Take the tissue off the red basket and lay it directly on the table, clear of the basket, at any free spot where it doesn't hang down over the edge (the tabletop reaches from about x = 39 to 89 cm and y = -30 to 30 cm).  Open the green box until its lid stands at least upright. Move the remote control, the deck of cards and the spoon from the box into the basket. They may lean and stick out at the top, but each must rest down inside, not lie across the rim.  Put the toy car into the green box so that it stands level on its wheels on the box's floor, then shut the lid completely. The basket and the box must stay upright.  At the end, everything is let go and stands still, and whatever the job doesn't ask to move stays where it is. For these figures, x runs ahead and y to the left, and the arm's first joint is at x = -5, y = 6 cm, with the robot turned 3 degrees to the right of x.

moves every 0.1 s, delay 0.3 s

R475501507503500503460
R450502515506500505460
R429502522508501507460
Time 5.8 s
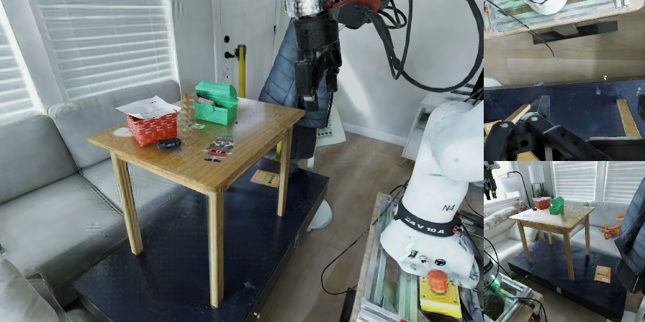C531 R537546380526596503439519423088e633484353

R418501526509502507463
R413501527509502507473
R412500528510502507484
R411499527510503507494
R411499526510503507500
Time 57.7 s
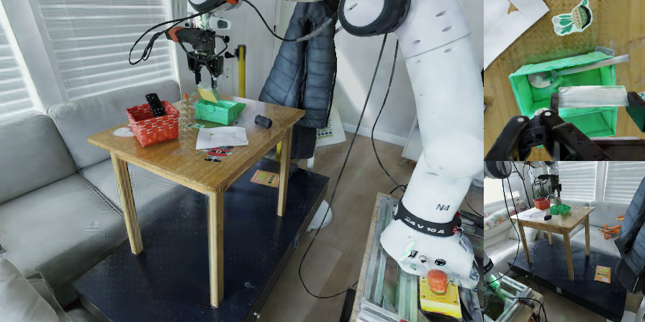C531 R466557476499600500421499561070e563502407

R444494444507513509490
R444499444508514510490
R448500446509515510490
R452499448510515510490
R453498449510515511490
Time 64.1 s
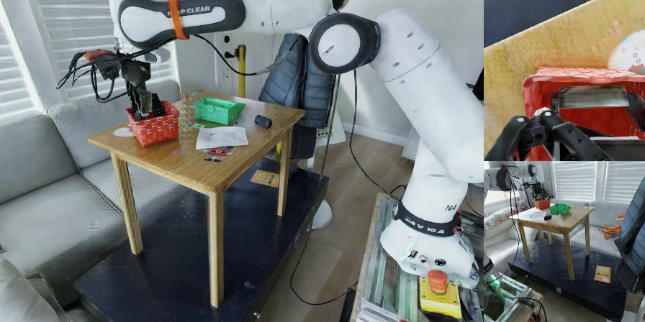C531 R420575434487599506443488581070e543517396

hold
hold
hold
hold
hold
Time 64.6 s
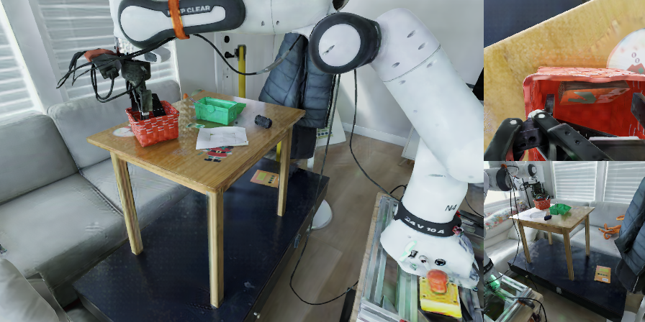C531 R420574434487599506443487581079e543517396

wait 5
R502489500501500501500
R503479499501500502500
R508463501503496505500
R512452504505491508500
R520461515507477507500
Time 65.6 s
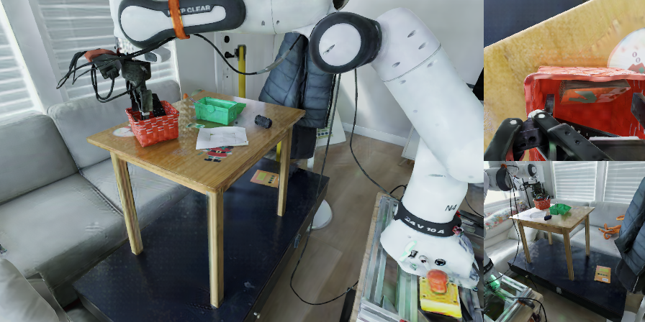C531 R420574434487599506443487581079e544516396

R528475524510465504500
R532492531511457502500
R532503532512452500500
R531507531513450499500
R529506529513449499500
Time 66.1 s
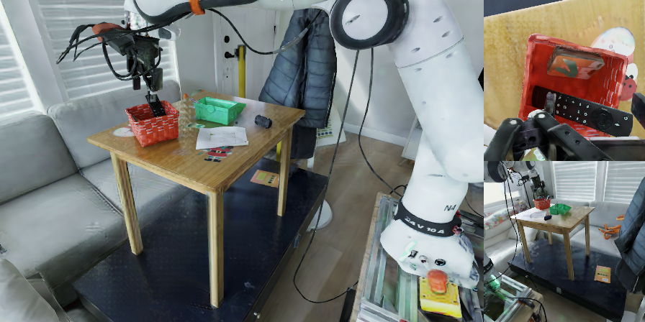C531 R426559441478597511424476560079e554504396

R527504527514448499500
R526502526514448500500
R524501526515448500500
R523500526516448500500
R522500525517448500500
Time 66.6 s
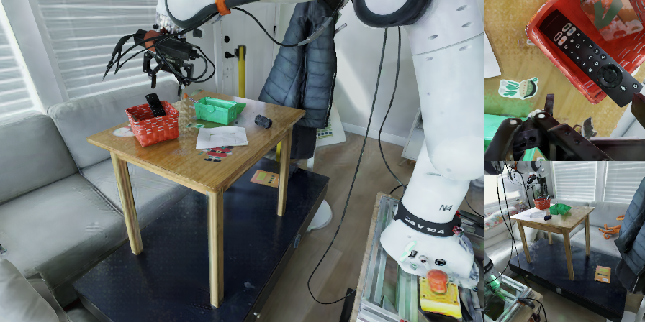C531 R439562455475596511403475499079e565496399

R521499525517448500500
R520499525517448500500
R519498526518449500500
R518498527518449501500
R517497527518449501500
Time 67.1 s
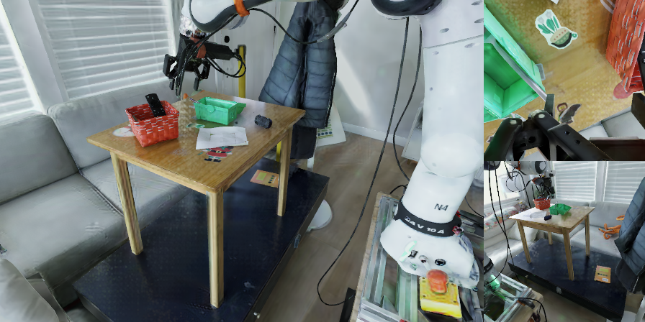C531 R450563467470595511425484436079e573492401

R509496518513463501500
R502495509508478502500
R494494501505489502500
R490493498503494503500
R490493498503496503500
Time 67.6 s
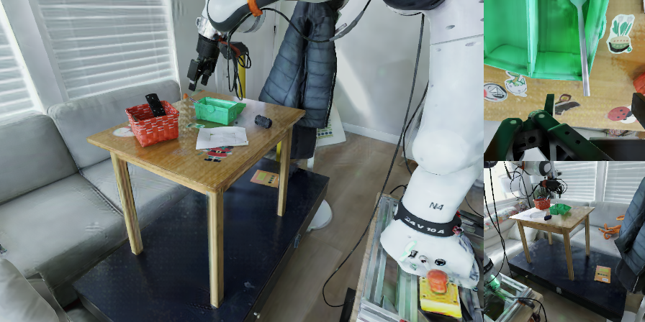C531 R458565476467594509468498405079e579490403

R491493501503498503500
R494494502502499502500
R497496502
R499498503
R499499502
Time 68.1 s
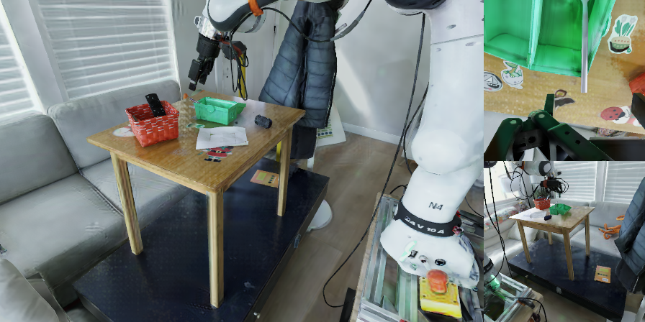C531 R456563475464593510472499404079e579490403

hold
hold
hold
hold
hold
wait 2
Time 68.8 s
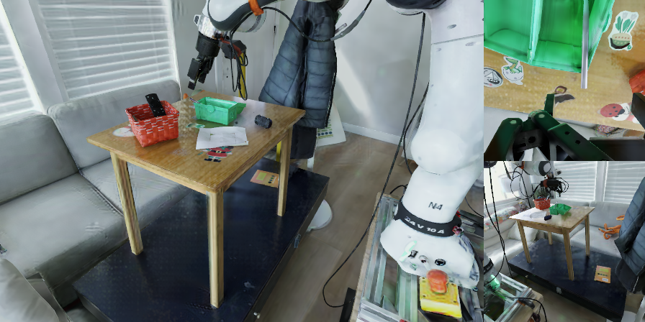C531 R456563475464593510473500404079e579490403

R494512502500500500460
R490523503499500500460
R486530504499500500460
R484534504499501500464
R485529504499501501475
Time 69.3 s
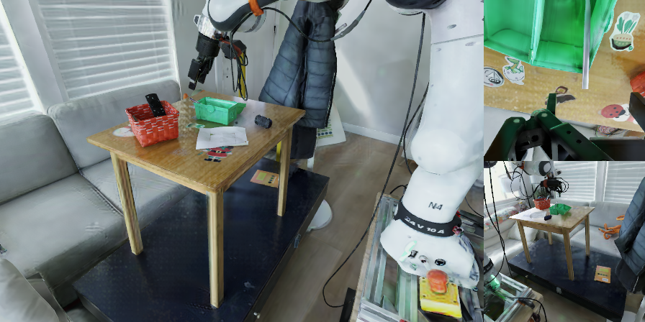C531 R456564476464593511473501404070e579490403

R487522503500501501485
R490513503500501501495
R493506502
R495503502
R495502501
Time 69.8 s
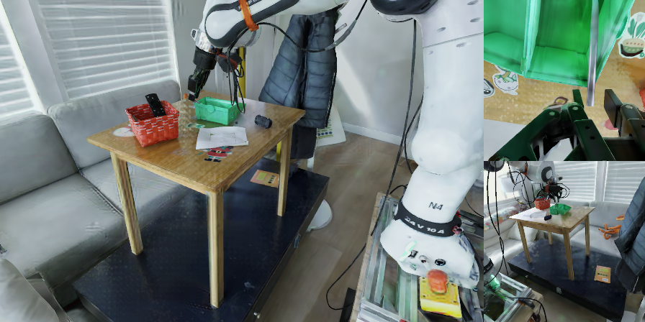C531 R453573477464593510474500403029e576493407

R496502501
R496502501
R496502502
R497502503
R498501503
R499501502
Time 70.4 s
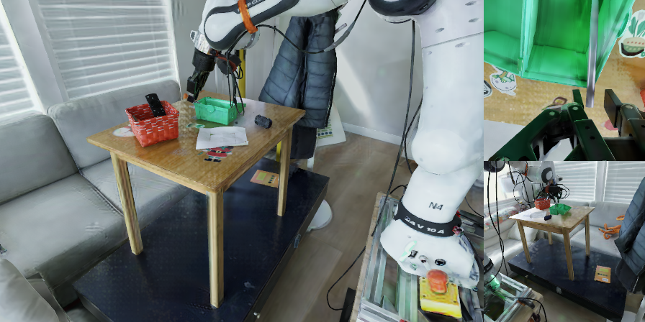C531 R452574477464593510474500404029e575494407

hold
hold
hold
hold
R501499499500500499471
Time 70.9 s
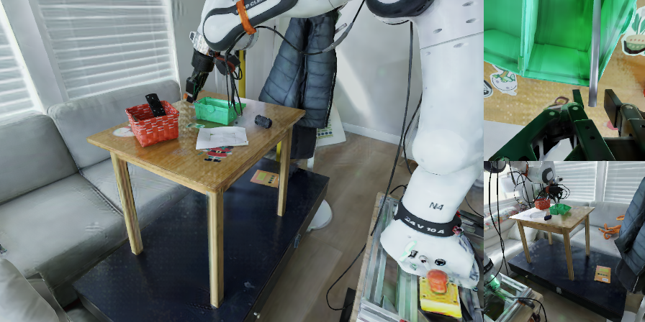C531 R451575477464593510473500404029e575495408

R501499499500500499471
R501500499500500500475
R501500499499500500486
R501500500499500500493
R501500499499500500493
R501500499499500500493
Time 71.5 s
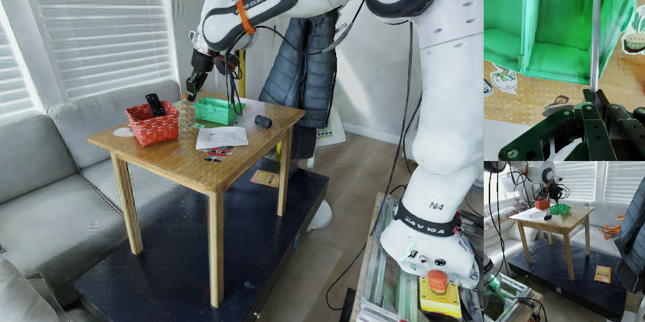C531 R451574477464593511473500404007e574495408

hold
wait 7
R500488500
R500476501501501500493
R500456502501503501493
R500440502502504502493
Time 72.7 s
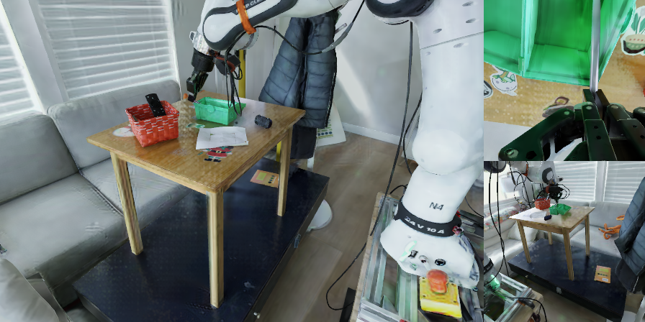C531 R451575477464593510472499404007e575495407

R498430499502507502493
R495426496502508503493
R477442483503513504493
R461459473505517506493
R448478464506520506493
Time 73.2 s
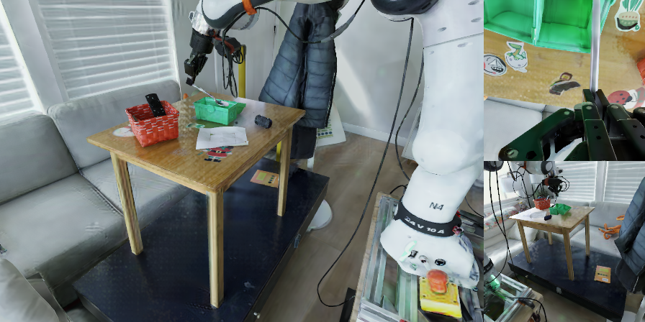C531 R451555478462592513467500405007e575493405

R440489460507521507493
R435492462507522508493
R432493465507522509493
R432493468507522510493
R432493470507521510493
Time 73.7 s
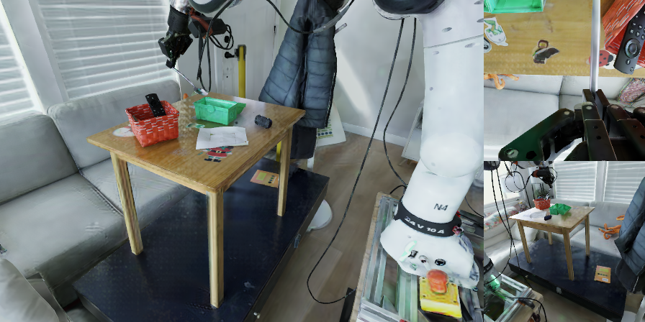C531 R435543463461588526446501416007e569494399

R451495483506515507493
R469496495504509504493
R484496506503505503493
R493495511503503502493
R496496509503502501493
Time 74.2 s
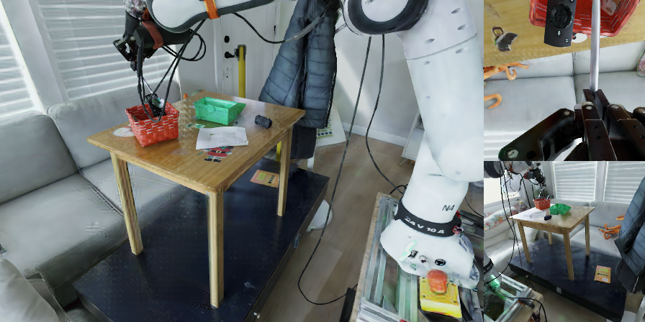C531 R415542450460583539429499429007e557501395

R496497505503501500493
R496499502
R496500500
R497501499
hold
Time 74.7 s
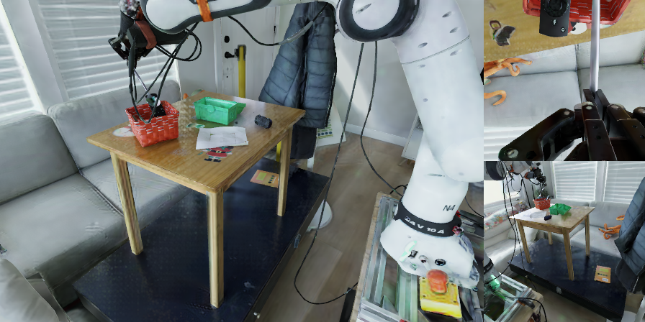C531 R414541453460582541428500431007e555503395

hold
hold
hold
hold
hold
